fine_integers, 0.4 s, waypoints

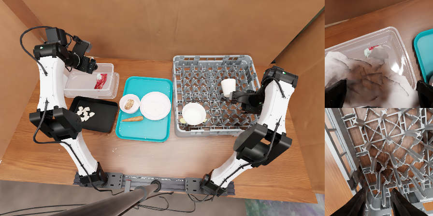R 344 -407 190, -1 3 -100, 98 -20 -1, 28. L 515 352 250, 51 -9 -86, -29 -95 -7, 80. Camera 35 -36 872, 40 2 -92, 6 -100 1
34434,-40711,18990,-24140,-19621,-276,2784,51533,35221,25015,29759,-4760,8402,8023

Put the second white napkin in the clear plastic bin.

34435,-40710,18993,-24142,-19622,-278,2718,54108,44102,18467,31354,-697,8478,3978
